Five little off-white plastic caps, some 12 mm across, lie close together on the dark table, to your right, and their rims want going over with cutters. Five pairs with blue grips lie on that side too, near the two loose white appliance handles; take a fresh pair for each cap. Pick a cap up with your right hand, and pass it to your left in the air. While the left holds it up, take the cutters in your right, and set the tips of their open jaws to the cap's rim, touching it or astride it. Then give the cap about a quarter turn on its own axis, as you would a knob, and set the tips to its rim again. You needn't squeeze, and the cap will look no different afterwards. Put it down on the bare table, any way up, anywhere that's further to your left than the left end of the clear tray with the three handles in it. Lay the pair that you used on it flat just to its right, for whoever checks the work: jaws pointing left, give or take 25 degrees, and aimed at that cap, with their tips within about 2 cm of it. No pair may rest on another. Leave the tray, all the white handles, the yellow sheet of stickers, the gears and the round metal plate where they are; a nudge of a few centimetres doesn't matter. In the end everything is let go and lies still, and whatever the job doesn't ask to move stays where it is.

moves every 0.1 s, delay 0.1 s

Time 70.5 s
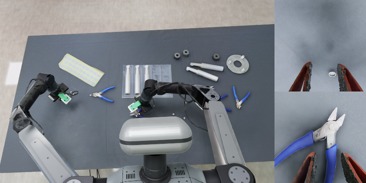C567 R500779345477596485446500584031 L388779365501600500435501424030

R534475505 L564486481499500499500
R537479503 L566490481499499499500
R538481503 L567491481500499499500
R539483503 L568493481500500499500
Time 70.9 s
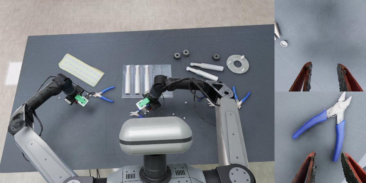C567 R510771346477596485446500584031 L410774359503600499440501420030

R540484503 L570494481499500499500
R540486503 L571496481499500499500
R541487502 L572497481499500499500
R541488502 L573498480499500498500
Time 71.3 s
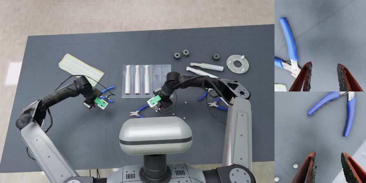C567 R525764347477596486446500584031 L440772352505600498445501417030

R541489502 L573500480499500498500
R541490502 L572502479499500499500
R541490501 L573502478499500499500
R541491501 L574504478499500498500
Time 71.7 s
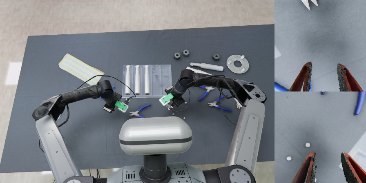C567 R540760347477596486446500584031 L467772345507600496450500414030

R541491501 L574506478499500498500
R535493500 L562508481
R529494500 L551509484500501499500
R520496500 L533509489
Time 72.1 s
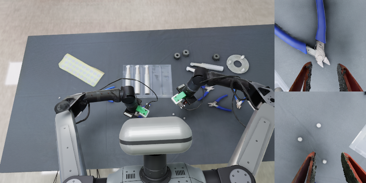C567 R554758348477596486446500584031 L493774339510599495451501413030

R514497500 L521510493
R506498500 L509507497
R502499499 L503503498
R499499499
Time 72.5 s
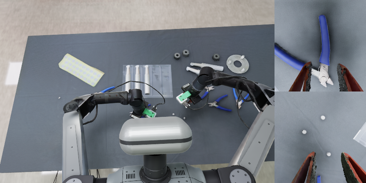C567 R559757348477596486447500585031 L499777337510599495451501413030

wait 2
L498509501500499501500
L496517501
L496521500
L497520499500498500500
